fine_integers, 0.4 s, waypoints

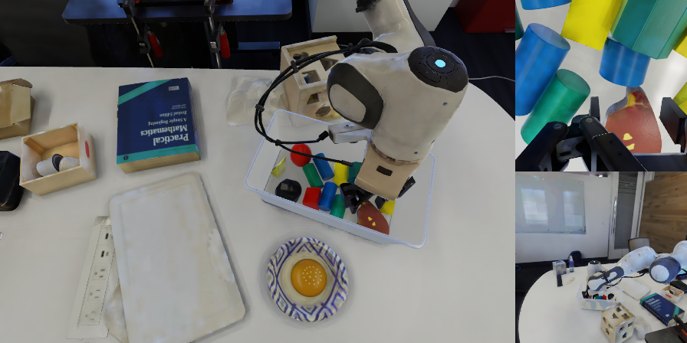R 661 436 20, 14 4 -99, -18 98 1, 55. Camera 868 215 598, -45 -2 -89, 0 100 -2
66087,43614,2027,-2729,29875,381,5472

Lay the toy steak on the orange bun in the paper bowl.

66116,43584,2002,-2723,29874,377,5138
